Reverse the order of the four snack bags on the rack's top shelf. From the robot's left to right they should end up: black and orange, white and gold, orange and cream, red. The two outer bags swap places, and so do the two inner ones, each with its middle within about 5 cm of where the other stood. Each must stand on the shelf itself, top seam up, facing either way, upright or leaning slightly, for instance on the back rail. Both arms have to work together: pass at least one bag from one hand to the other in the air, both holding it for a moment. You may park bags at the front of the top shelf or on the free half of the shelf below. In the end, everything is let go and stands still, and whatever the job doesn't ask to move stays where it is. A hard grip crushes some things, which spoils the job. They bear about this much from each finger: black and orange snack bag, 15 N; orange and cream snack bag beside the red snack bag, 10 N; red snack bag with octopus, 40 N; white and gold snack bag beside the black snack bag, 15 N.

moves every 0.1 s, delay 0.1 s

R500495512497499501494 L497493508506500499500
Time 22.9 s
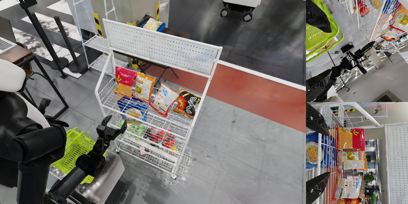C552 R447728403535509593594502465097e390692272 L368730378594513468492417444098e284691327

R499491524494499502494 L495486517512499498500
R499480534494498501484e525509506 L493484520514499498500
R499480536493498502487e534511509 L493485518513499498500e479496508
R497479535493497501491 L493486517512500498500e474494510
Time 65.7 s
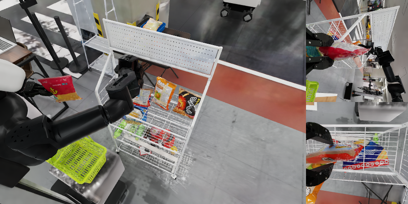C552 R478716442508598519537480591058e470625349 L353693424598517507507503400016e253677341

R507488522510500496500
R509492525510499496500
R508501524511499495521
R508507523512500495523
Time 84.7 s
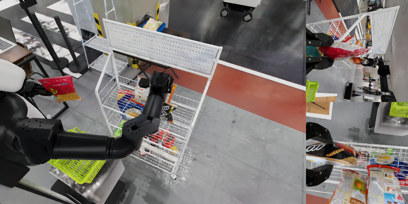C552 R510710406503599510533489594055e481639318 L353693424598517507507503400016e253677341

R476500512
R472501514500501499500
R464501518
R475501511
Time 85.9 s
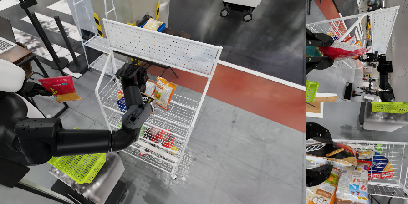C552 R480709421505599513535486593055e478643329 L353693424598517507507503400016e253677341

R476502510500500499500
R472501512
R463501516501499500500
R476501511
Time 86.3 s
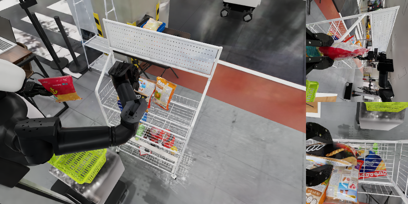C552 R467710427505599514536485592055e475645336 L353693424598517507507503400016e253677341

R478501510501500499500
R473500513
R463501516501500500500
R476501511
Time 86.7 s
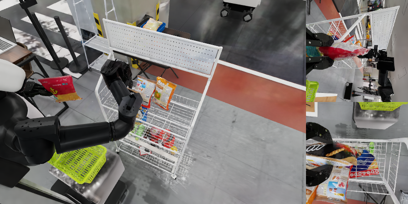C552 R459710432506599515537484592055e472646342 L353693424598517507507503400016e253677341

R477501510
R473500513501500499500e488495521
R465500517e484494526
R478500512
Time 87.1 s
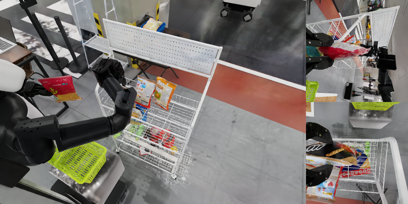C552 R446710437506599516537483591055e467646351 L353693424598517507507503400016e253677341

R481501515501501499500
R479502520
R471502524502500499500
R484504529
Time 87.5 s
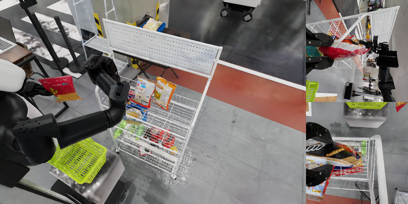C552 R437710443506598516538482591055e461646358 L353693424598517507507503400016e253677341

R496507534
R502507530
R507507530
R512509532
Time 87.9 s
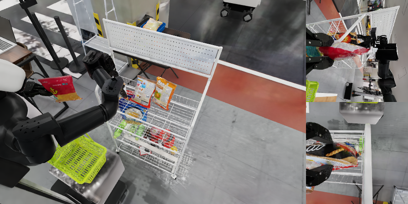C552 R435713455507598517537482591055e452646366 L353693424598517507507503400016e253677341

R512507525
R508511514
R505517509
R503522505
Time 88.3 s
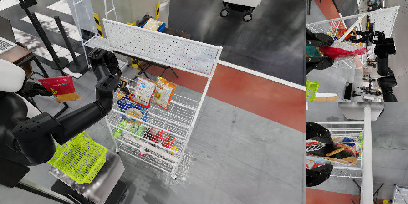C552 R438717464507598518537481591055e445647371 L353693424598517507507503400016e253677341

R502523502
R501514501500501500514
R501506501
R503497508504500498500
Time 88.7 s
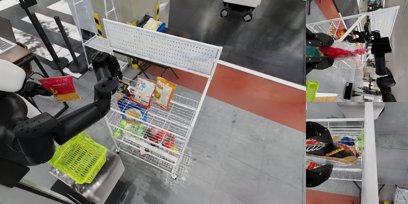C552 R439722465507598517538481591060e443649371 L353693424598517507507503400016e253677341

R506492513507500496495
R507493517510500496500
R508497520511500496500
R508506518512500495523e504508495
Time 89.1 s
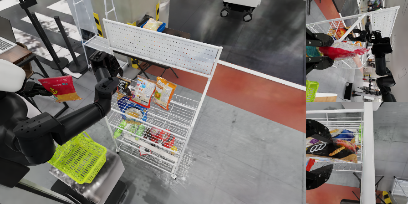C552 R441719471512595528537470588061e443649371 L353693424598517507507503400016e253677341

R508512517513500494525e504513493
R505507509510500495532
R502499502508500497520
R496480493505500498512
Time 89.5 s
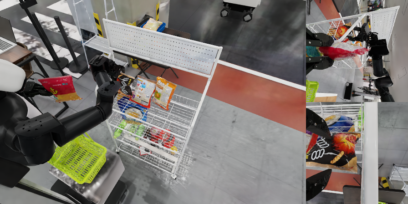C552 R444720477519588544534452581092e446652368 L353693424598517507507503400016e253677341

R492468483501500499505
R489460480
R490457479
R492466482
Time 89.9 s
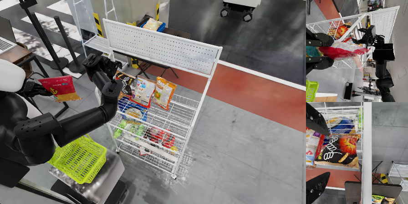C552 R441706469519587544535452580097e452649365 L353693424598517507507503400016e253677341

R493473486
R497488492
R499496498
hold
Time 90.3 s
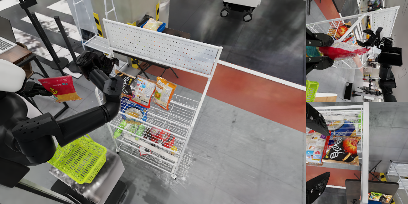C552 R439699466519587545534451580097e456644363 L353693424598517507507503400016e253677341

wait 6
R505492488498498500500
R509484477496496500500
R513478473496495500500 L508501497
R511478473496495499500 L516502494
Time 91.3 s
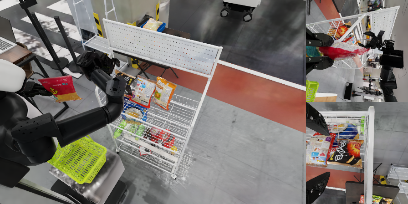C552 R442694458517589542530455584097e461641359 L354694424598518508507503400016e253678341

R512478473496495499500 L522501492501501500490
R507485483498496499500 L514500495
R508485483498497500500 L520500493501502500490
R508482476496495500500 L528502491
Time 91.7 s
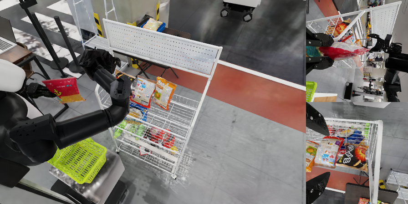C552 R445689449516591538525459588097e468635352 L361695422598518507507504400016e255679342

R513477473496495499500 L535501487502503499490
R508483483498497499500 L523500491501503499490
R508486483498497500500 L524500491501502500490
R510485475496496500500 L529501491502502500490
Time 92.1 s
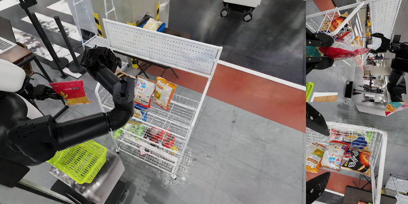C552 R449683441515593535521463591097e473631345 L371696418598518505504505400016e256682345

R515480471497496500500 L536500487502503499490
R508486482499497500500 L523500492e511511506
R510489481498498499495e508487481 L523500490501502500490e512511505
R511489474496496499495e509485476 L529501490501502500490
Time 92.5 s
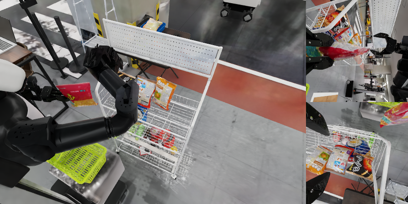C552 R453677431513594531516467593097e477628337 L382697415598518503502507400016e260686348

R518485470497496499495 L536500488502503499490
R511490480 L524499492
R511493480499498500493 L523500492
R513494474498497500494 L529502491501501500490
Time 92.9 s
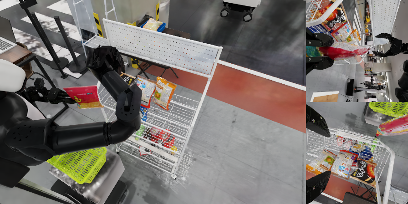C552 R458674421512595527511471595091e480624325 L393698411598518501500508400016e265691352

R519492469498498500495e506491465 L536501487502503499490
R511494480e503490478 L524499492
R512494481499498499493 L524500493
R514496474498497499493 L530502493501501500490
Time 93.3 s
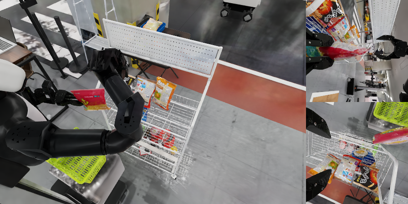C552 R464671411512596525508474596085e482622315 L404699408598518500498510401016e272695356

R519495468497498500495 L537501489502503500490
R511496480 L523498493
R508496487 L523498494
R507497486499498500500 L530501495501502500490
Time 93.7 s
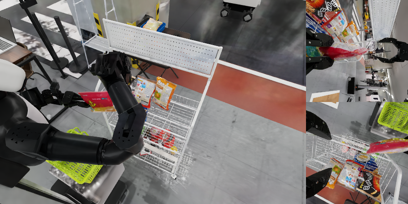C552 R469671402511597523507477597080e482622306 L414699405598518498495512401016e278698360

R510497483 L538499492502503499490
R506497490 L523498496
R502498497 L523499496501502500490
L531501498501502500490e521504521
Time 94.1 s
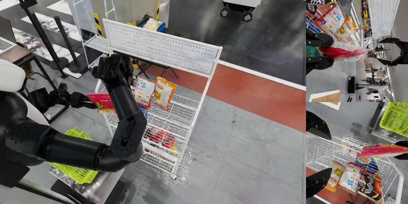C552 R472670397511597522505478597080e482622301 L426700403598519495492513401016e288701365

L539498497502502499490e527504526
L523498497
Re499493499 L523498498502502500490
Re499493499 L531500501502502500490
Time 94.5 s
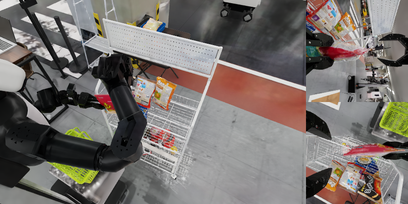C552 R472670397511597522505478597080e482622301 L437700402598518493491515402016e295702371

L538497500502503500490e530498526
L523497500e514497524
L521497501
L524501501502501500490
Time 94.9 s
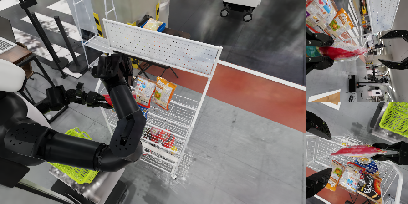C552 R472670397511597522505478597080e482620301 L449700402598519491488516402016e305701380

L527499500e520495520
L522498501502502499490e514493522
L515499501
L512500501
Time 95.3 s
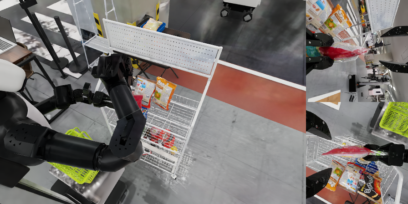C552 R472670397511597522505477597080e482620301 L457700403598519490486519403016e311700385

L511498499
L509498500e504493517
L508499500501501500490e502492521
Re499494499 L506500501
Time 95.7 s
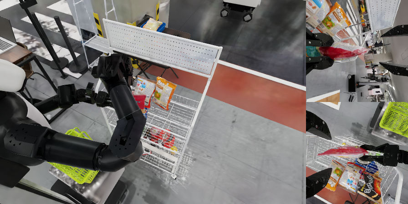C552 R472670397511597522505477597080e482620301 L461700403598519489485519403016e314698388

Re499493499 L506500501
L507499500
L507498499e503494513
L504498500e500494513
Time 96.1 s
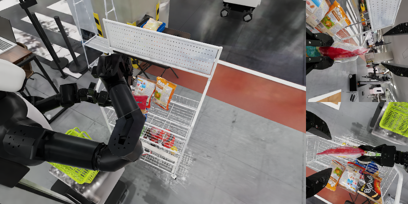C552 R472669397511597522505477597080e482619300 L463700403598519489485519403016e315697391

hold
hold
hold
hold
